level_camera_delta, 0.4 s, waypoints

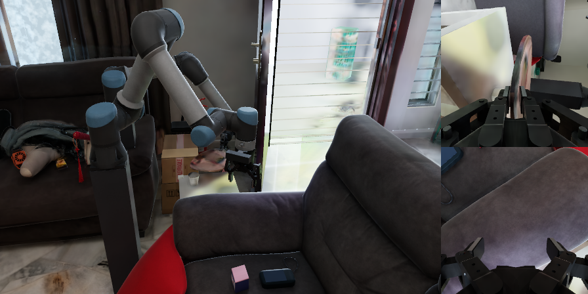R 84 750 1152, -5 100 -4, -91 -3 42, 85. L 5 975 1866, -27 31 -91, -8 -95 -29, 13. Camera 1467, 0 46 89, 100 0 0

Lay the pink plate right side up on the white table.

R500500500500500500501 L528538506493470501487
